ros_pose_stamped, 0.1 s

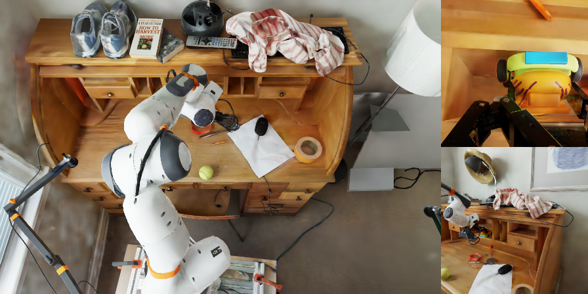R 768 73 205, 82 16 -55, -19 98 -1, 61. Camera -31 -91 1218, 45 5 -89, 11 -99 0
pose: {position: {x: 0.7679, y: 0.0728, z: 0.2051}, orientation: {x: -0.088, y: 0.877, z: 0.043, w: 0.470}}
gripper: {position: 0.0610}

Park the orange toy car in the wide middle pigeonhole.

pose: {position: {x: 0.7778, y: 0.0720, z: 0.1994}, orientation: {x: -0.083, y: 0.878, z: 0.045, w: 0.470}}
gripper: {position: 0.0209}
